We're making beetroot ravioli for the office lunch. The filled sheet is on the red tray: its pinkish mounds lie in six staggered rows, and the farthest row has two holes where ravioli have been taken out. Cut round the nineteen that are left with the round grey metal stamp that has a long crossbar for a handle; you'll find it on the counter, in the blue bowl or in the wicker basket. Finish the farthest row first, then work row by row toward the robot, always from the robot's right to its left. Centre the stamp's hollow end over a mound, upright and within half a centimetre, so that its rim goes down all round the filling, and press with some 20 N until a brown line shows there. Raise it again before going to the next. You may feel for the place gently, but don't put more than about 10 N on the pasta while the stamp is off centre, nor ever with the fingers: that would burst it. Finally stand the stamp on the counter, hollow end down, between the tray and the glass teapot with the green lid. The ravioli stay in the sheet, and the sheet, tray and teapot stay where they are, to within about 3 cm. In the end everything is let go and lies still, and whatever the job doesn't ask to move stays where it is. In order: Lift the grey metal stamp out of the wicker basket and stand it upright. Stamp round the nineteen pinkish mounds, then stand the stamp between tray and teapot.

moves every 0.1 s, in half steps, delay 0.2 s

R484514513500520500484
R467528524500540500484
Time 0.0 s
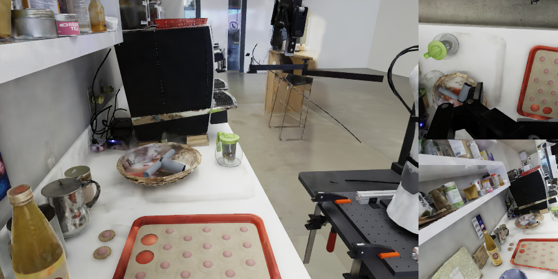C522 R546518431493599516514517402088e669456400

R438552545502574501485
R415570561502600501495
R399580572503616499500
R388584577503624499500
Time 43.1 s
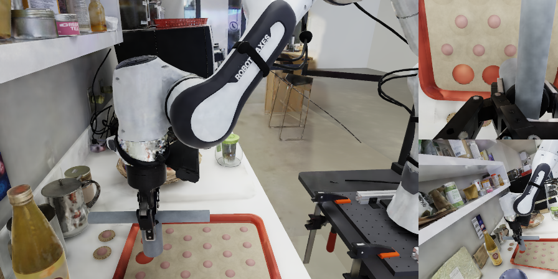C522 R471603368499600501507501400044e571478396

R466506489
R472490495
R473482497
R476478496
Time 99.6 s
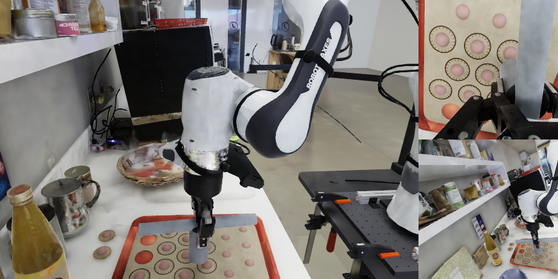C522 R498606367494600501524502403044e585465397

R525518463501492491490
R518530483501496491490
R512534493499500490490
R505536496499500490490
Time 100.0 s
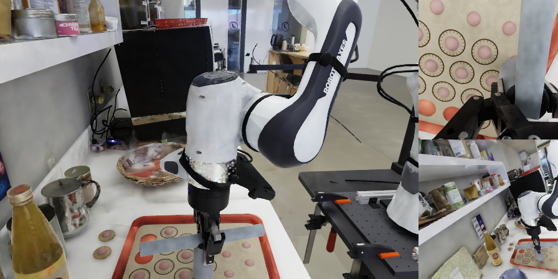C522 R502607359495600500530502405044e584465394

R499528497500500493490
R497520498500500493490
R497510498
R497506501
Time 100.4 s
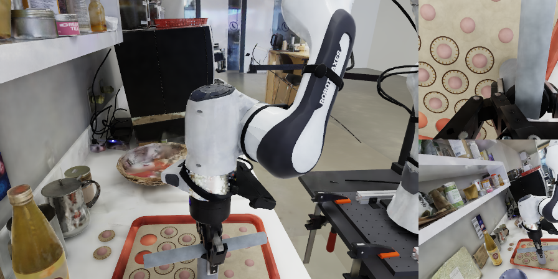C522 R503612359498600500530501404044e582468394

hold
hold
hold
hold
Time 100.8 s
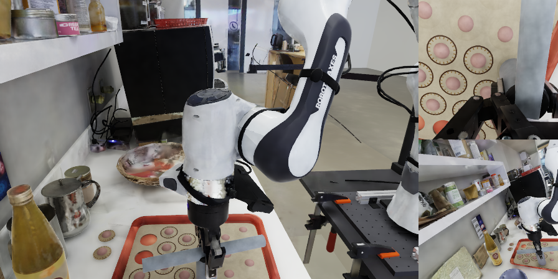C522 R502613358498600500530500404044e580469394

hold
hold
hold
hold
R504498498
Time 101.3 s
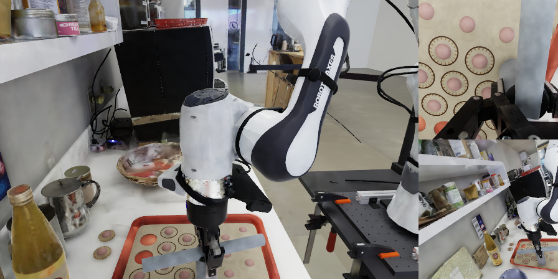C522 R502613359500600501529501404044e580469394

R502506497
R504512498498500499490
R504520498498500496490
R505524496
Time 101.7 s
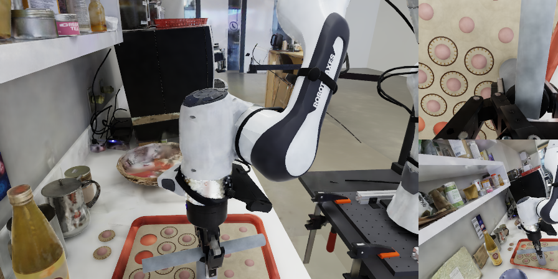C522 R502614359500600500529500404044e580469394

R511536498499500494490
R517546497498500492490
R527558496498500489490
R538570497499500487490
